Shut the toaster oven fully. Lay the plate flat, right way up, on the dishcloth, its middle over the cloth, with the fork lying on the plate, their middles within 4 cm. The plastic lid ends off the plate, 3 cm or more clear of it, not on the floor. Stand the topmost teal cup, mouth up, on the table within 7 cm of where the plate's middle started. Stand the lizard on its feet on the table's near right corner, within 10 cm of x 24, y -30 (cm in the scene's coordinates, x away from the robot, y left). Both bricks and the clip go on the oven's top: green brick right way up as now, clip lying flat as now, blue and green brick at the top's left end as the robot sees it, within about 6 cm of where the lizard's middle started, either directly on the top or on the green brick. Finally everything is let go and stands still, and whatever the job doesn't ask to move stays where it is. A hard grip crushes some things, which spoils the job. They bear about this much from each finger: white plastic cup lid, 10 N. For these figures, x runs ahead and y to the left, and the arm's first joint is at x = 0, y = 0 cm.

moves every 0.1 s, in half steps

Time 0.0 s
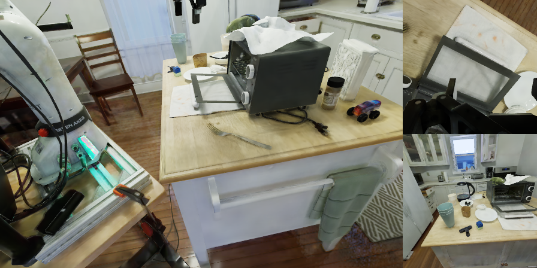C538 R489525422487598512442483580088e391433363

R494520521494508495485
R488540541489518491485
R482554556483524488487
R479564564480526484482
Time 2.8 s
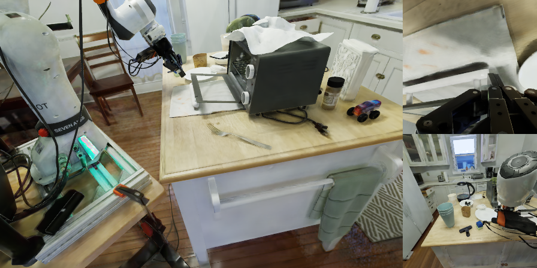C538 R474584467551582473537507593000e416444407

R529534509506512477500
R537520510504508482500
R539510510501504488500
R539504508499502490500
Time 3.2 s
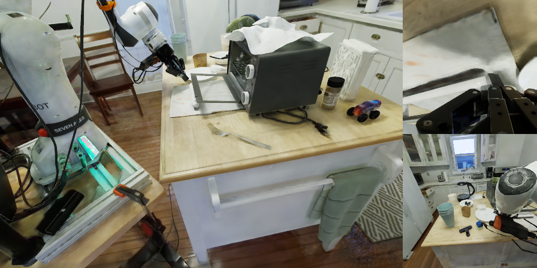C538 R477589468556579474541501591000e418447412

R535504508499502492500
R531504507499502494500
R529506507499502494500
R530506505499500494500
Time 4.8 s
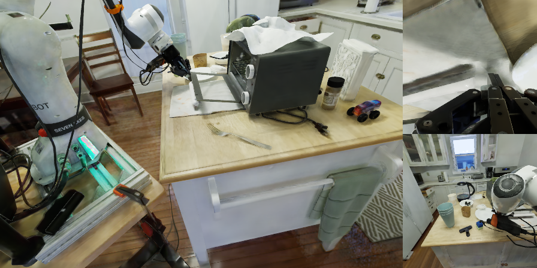C538 R484590469558577473542500591000e420450414

R506482499
R512466499
R528434503498500498500
R544402505498500496500
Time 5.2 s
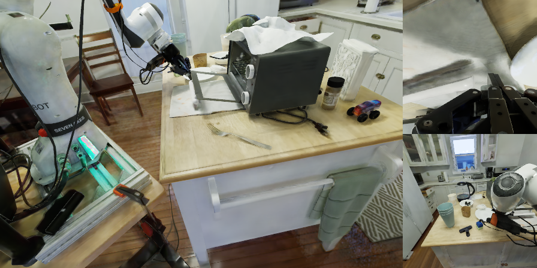C538 R484589469559576473542500591000e420449414

R560382506496500496500
R572374505
R582386501496500498500
R577404496494502497500
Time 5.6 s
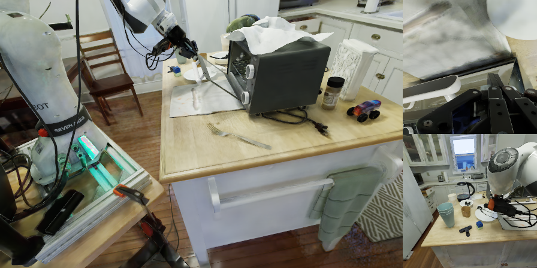C538 R495571472563572473542498591000e417445408

R573430494492502497500
R571452495492502497500
R555474498494500499500
R562494502492498497500
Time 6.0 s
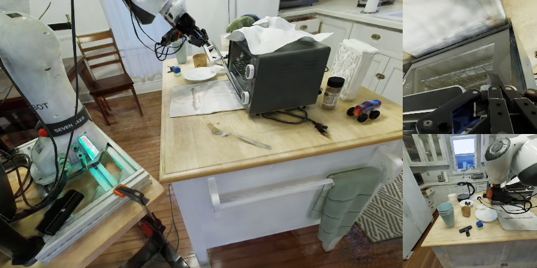C538 R508560471567568470543498590000e418444407

R566510507490498495500
R563520509490498495500
R557530512492498497500
R549532511494498497500
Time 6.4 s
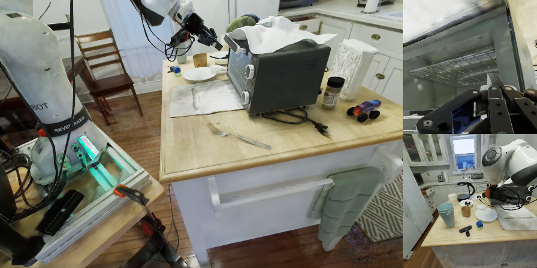C538 R519560472570563468543499590000e422448411

R539532510494498499500
R531530509496498500500
R523526508
R513522507
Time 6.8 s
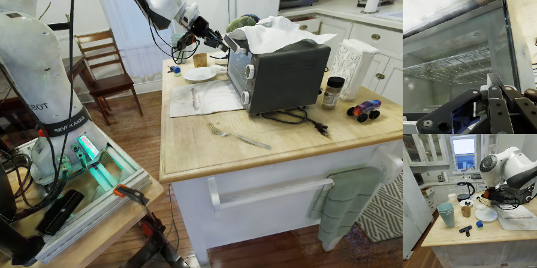C538 R524562472572561467542500591000e425451414

R510516505
R510514505
R512512505
R514514503
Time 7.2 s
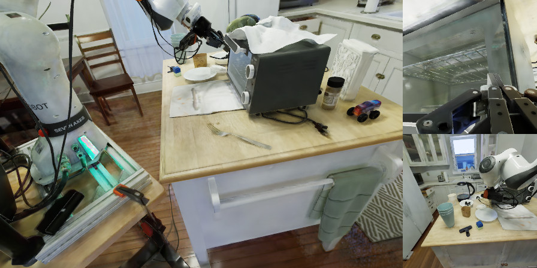C538 R527562473572561466543499590000e426452415

R512516503
R512516503
R512516503
R512516503
R512516503
R512516503
R512516503
R512516503
R512516503
R512516503
R512516503
R512516503
R512516503
R512516503
R482514502499498506500
R452514499501496508500
R430514497501496510500
R414512493504494521500
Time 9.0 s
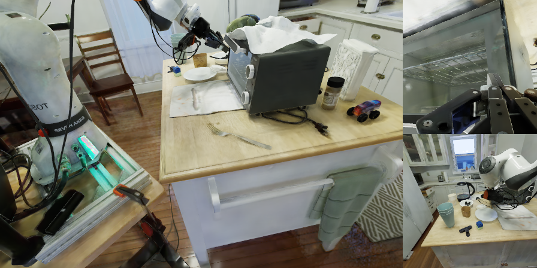C538 R525563473572561467542500591000e425452415

R405504486509492531500
R411496483514490544500
R419490482516486554500
R430488479520482558514
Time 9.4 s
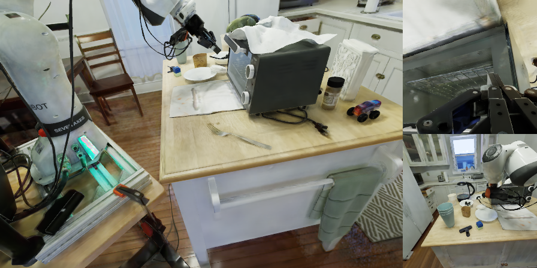C538 R515563473561574472539503592001e422447409

R434488481520480558500
R435488483522480559500
R433490487520480558494
R433490491522480557493
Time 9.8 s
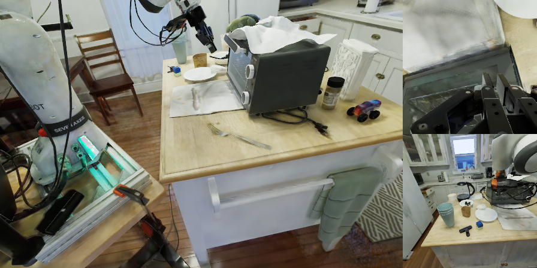C538 R510561470542589481533505594012e421443401

R434490493523480553495
R438492494527480547500
R443494492530480543500
R447498488532480536500
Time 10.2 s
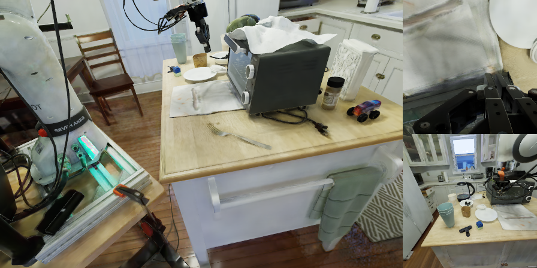C538 R503560469517598494523502597007e420441396

R451500487537480530500
R455506483540482522506
R458508482543484516506
R462512476547484509508
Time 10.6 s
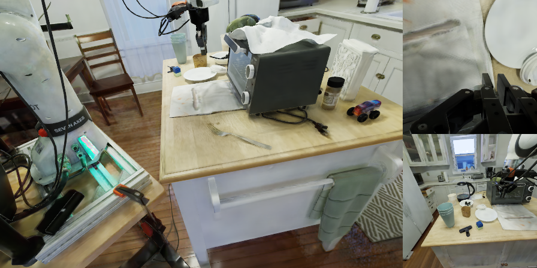C538 R499562468504599511516489598013e419440392

R464514474550486503500
R467516468553488497506
R472516463553490493500
R474522463551492491506
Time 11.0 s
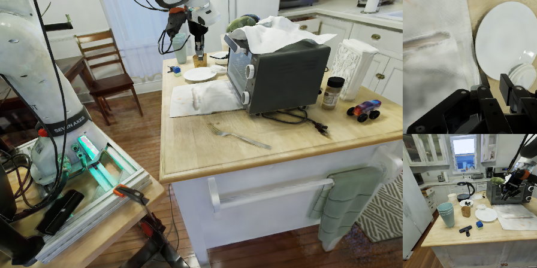C538 R496565467498593537510463592020e418438389

R477528465549492489500
R482548478548494487500
R487562491541496488500
R490558497529498493500
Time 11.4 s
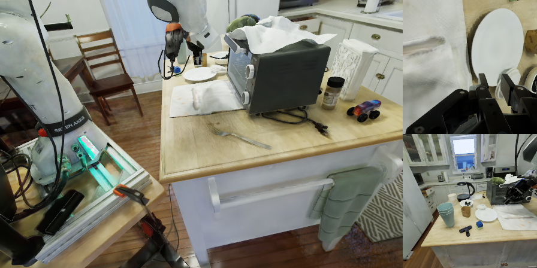C538 R493572465499579562503438579022e420439389

R493558505521498496500
R497550510517500496500
R501542514515502495500
R503536512512504497500
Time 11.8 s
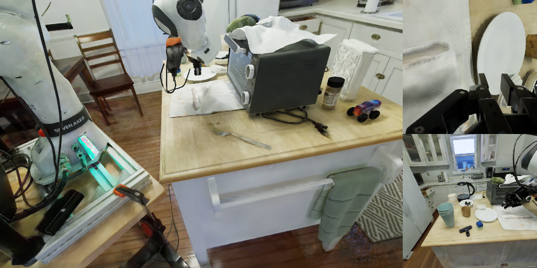C538 R491579466499574568501432574022e427442391

R505532509510504497500
R505526507510504499500
R506524505508504499500
R504522502508504499500
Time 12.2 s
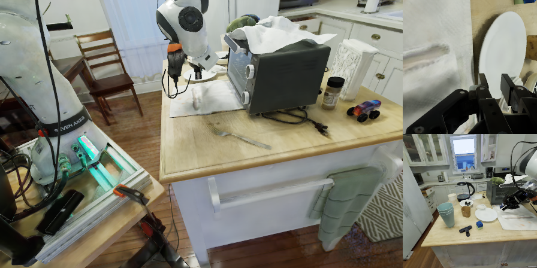C538 R491583468499571571500429571022e431444392

R504522500506504499500
R502522500506504499500
R502516498504506498500
R502510496504506498500
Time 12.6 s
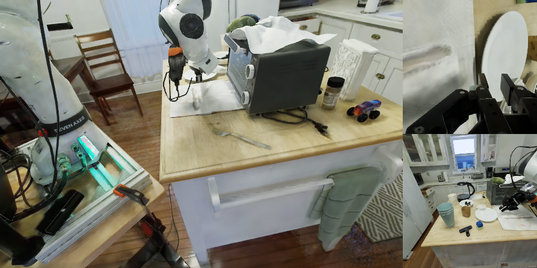C538 R491585469499569572500428569022e433446393

R503506494502506500500
R503504492
R501502492
R501504492
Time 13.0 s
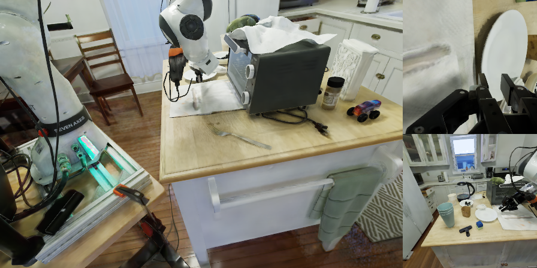C538 R492585470500568573500427568022e434446393

R499504492
R497504492
R497504492
R495502493
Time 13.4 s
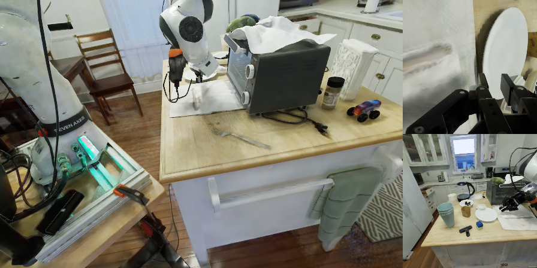C538 R492585469501568573502427568022e434446392

R496502496
hold
hold
hold
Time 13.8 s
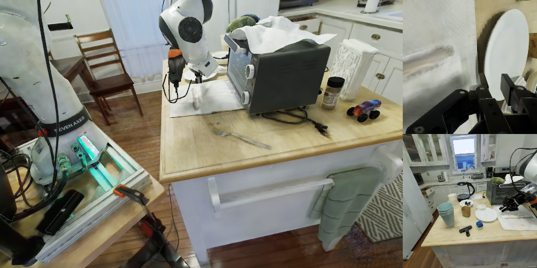C538 R492586469501568573502427568022e434446392

hold
hold
hold
R498512516
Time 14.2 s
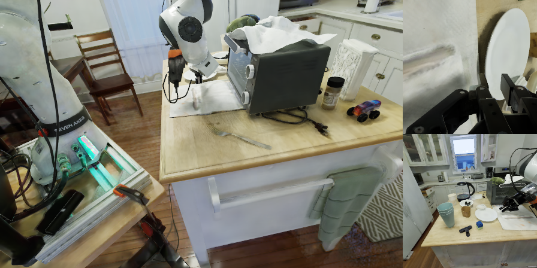C538 R492586469501568573502427568022e434446392

R497524528
R498536536
R500536534
R506536535
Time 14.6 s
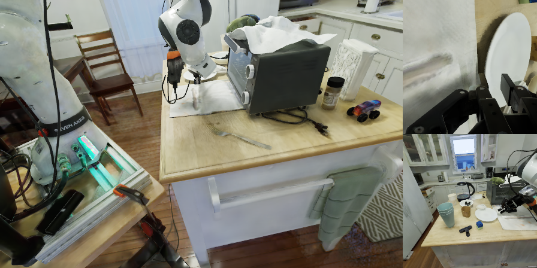C538 R490588472501568573501427568022e436448394

R511532533
R515528532
R513526531
R513524530
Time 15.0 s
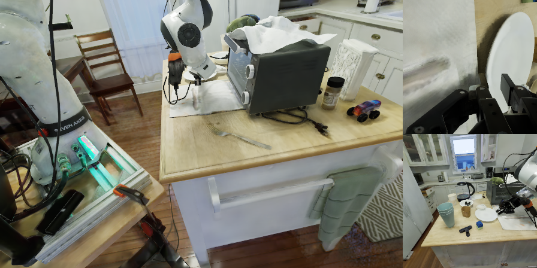C538 R490591475501568573502427568022e438450396

R511524527
R511522527
R512520523
R510518519
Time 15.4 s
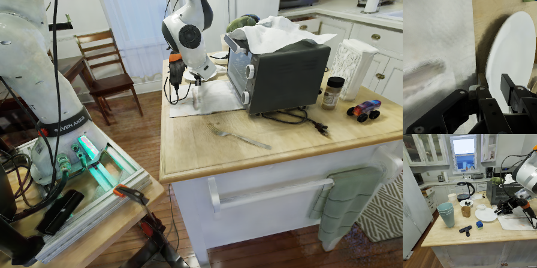C538 R490592477501568573502427568022e439451397

R510516515
R511514511
R511512511
R509510509
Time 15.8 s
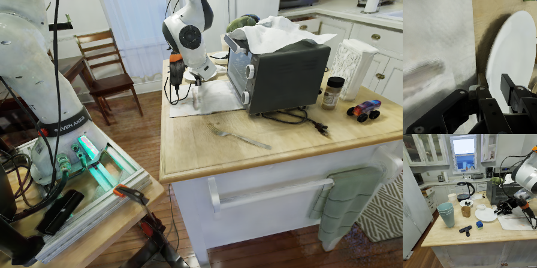C538 R490593478501568573502427568022e440452398

R509510509
R507510509
R505508507
R504506502
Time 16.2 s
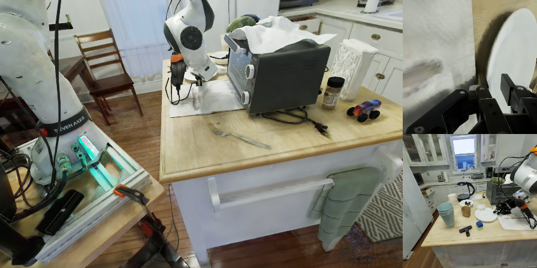C538 R491594479501568573502427568022e441453398

R502504498
R502502496
R500502496
R500502496
R500502496
R500502496
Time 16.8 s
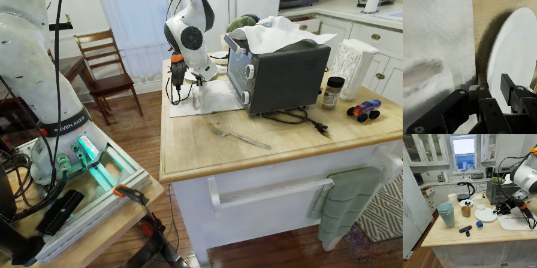C538 R491594479501568573501427568022e441453399

R500502496
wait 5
R498502498500500500478
R498500498500500500478
R498500500500500500481
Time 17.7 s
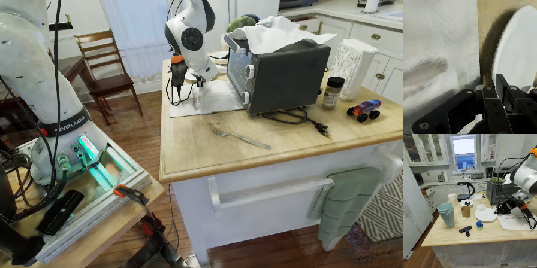C538 R492595479501569573502427569010e441453399

R496494504502498500490
R495492506502498500493
R495492506502500500493
R495492506502500500493
R495492506
R497494506
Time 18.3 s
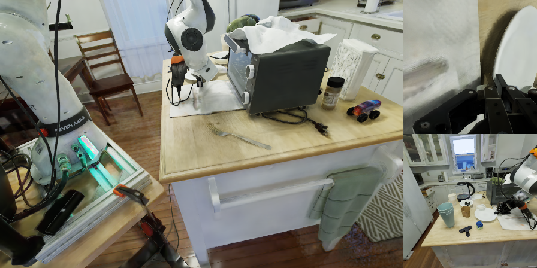C538 R492595479501569573502427569007e441453399

R498494504
R498494504
R496470498
R495444491
R486424482
R477412471
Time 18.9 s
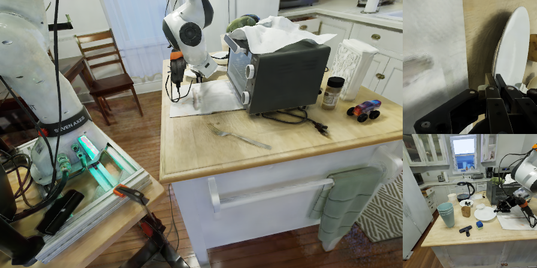C538 R492589479502568574501426568004e437450397

R464408458498498502495
R453410449
R457426427
R467438410500496504500
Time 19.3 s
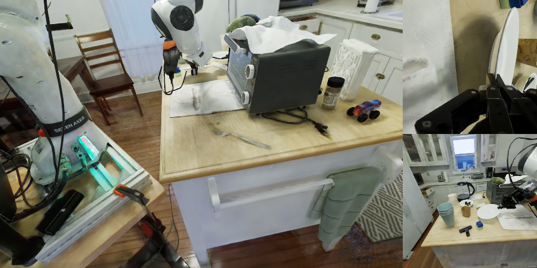C538 R488580475502569573500427569003e428443393

R479454413
R494470407502496504497
R500480403502496504497
R505484398502496504497
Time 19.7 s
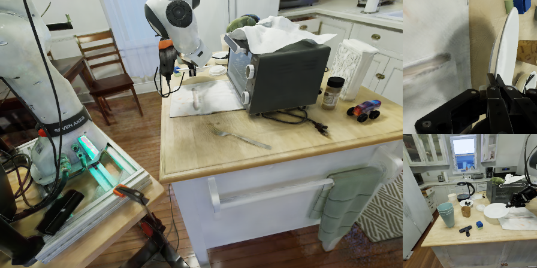C538 R486576463501569572498428569003e422439387

R505486418502496504497
R505484418504496504497
R505484416502494502497
R506486406502492502497
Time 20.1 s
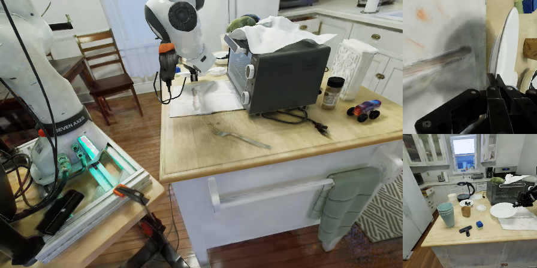C538 R488576450499569572499428569003e421438384

R504486422502494500497
R505490418502494500497
R503494416502492500497
R503496412502490500497
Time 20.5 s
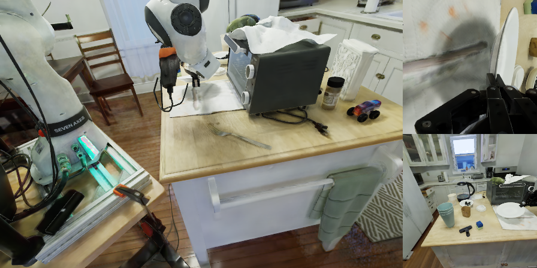C538 R489576439498569572497428569003e420438380

R505512412502490500497
R504526420502492502497
R503534434502492502497
R501544454502492502514
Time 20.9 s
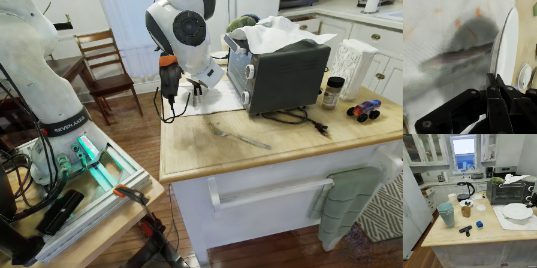C538 R490579426496569572495428569003e423438377

R501544470502492502500
R504540480502494502500
R509534487
R511524489502498502491
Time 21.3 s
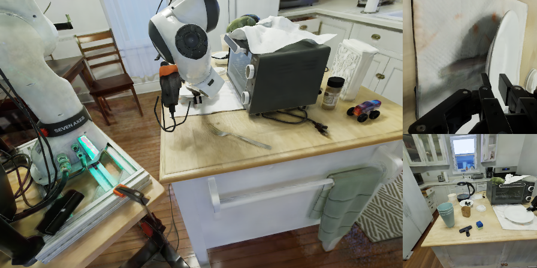C538 R488584424494569572494428569017e427440377

R513520489504498502493
R513520487504500502495
R514520485
R514522485
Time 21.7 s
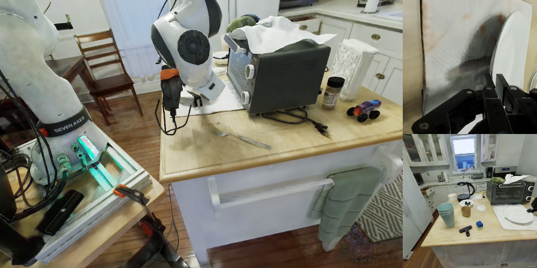C538 R488588423493569572494428569010e430442377

R516520486
R515514490
R515508492
R515504493
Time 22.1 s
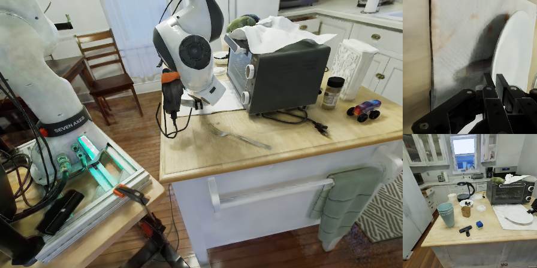C538 R489589422493569572494428569010e433443377

R513502493
R511502495
R507502495
R502502498
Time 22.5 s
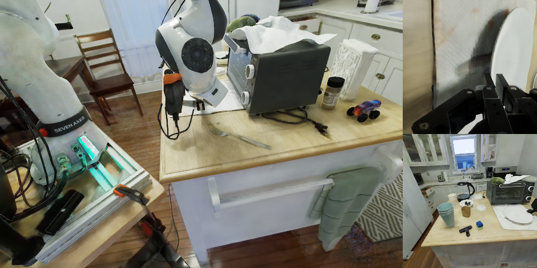C538 R490589421494568573495427568010e434443377

hold
hold
hold
R498498502498498500517
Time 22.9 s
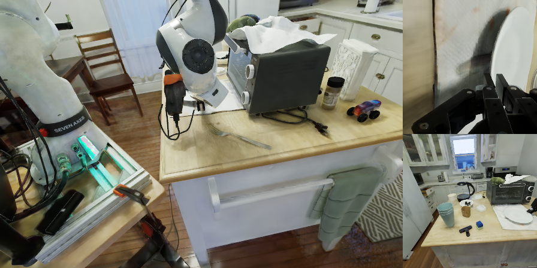C538 R491590421494568573495426568010e434444377

R498500502498498500517
R498500502498498500514
R496500502498498500505
hold
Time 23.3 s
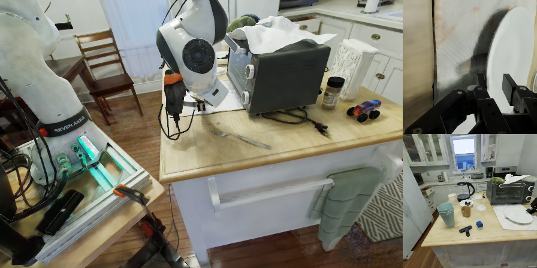C538 R491590421494568573495426568026e434444377

hold
hold
hold
hold
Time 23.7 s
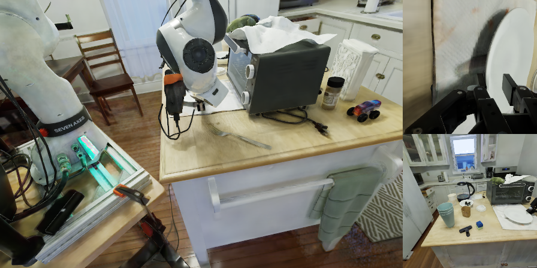C538 R490590422493568573494427568026e434444377

hold
hold
R503492468
R506486438
R508484441
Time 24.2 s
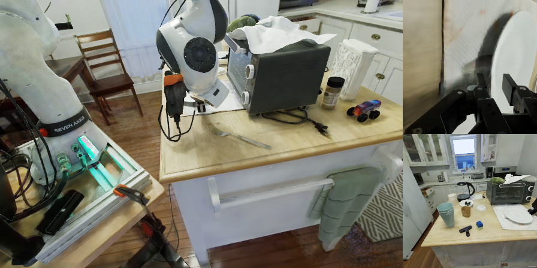C538 R490590419492569572492428569026e434443377

R521474432492512503500
R527466434485520507500
R535458431475526509500
R544454426467530509500
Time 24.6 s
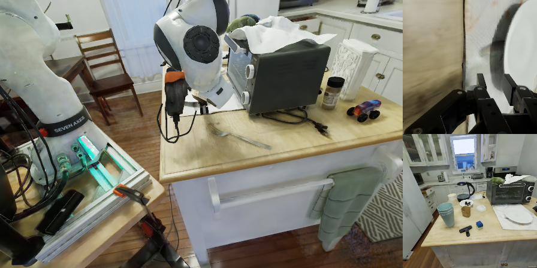C538 R495587407496575566500434575026e430441374

R546454426463534510505
R546456426461534510505
R544466428461534510506
R544474426461536510500
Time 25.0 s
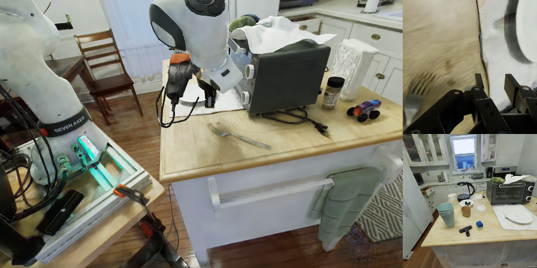C538 R503581396501587549514451586032e423438374

R544486426461536510500
R546494424463536510500
R550504423463536510500
R554512423463536510500
